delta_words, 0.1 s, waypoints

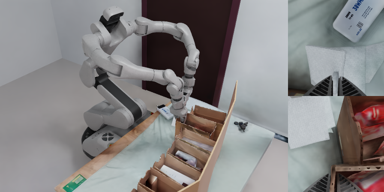R 235 1018 1175, 20 96 18, 81 -6 -58, 7. L 270 1032 1347, -8 98 -15, 39 17 90, 8. Base. Camera 1144, 0 57 82, 100 0 0

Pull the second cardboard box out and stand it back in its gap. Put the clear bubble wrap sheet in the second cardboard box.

R left 24 up 4 away 16 tipaway 1 tipleft 1 close 7 L left 10 up 25 near 26 tipaway 0 close 4 B500500500
